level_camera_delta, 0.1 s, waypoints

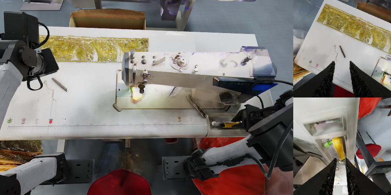R 415 691 172, -29 96 3, -14 -1 -99, 24. L -285 543 305, -23 89 40, 89 2 45, 37. Camera 723, 8 93 37, 100 -9 0

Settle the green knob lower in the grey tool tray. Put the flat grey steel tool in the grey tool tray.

R501491508504514499499 L491520517506493503501
